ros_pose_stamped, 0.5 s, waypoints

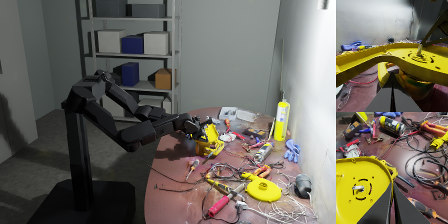R 800 -190 123, 64 21 -74, 13 -98 -16, 4. L 808 -45 74, 70 -71 -7, -71 -71 0, 0. Base. Camera 726 -1751 852, -8 94 -34, 100 9 0
right_pose: {position: {x: 0.7997, y: -0.1898, z: 0.1225}, orientation: {x: -0.932, y: -0.031, z: -0.346, w: 0.100}}
right_gripper: {position: 0.0038}
left_pose: {position: {x: 0.8082, y: -0.0454, z: 0.0744}, orientation: {x: 0.674, y: -0.281, z: 0.631, w: 0.261}}
left_gripper: {position: 0.0000}
base: {forward: 0.0000, left: 0.0000, turn_left: 0.000}

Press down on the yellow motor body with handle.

right_pose: {position: {x: 0.8001, y: -0.1901, z: 0.1239}, orientation: {x: -0.929, y: -0.034, z: -0.359, w: 0.080}}
right_gripper: {position: 0.0000}
left_pose: {position: {x: 0.8082, y: -0.0445, z: 0.0722}, orientation: {x: 0.681, y: -0.280, z: 0.625, w: 0.261}}
base: {forward: 0.0000, left: 0.0000, turn_left: -0.001}
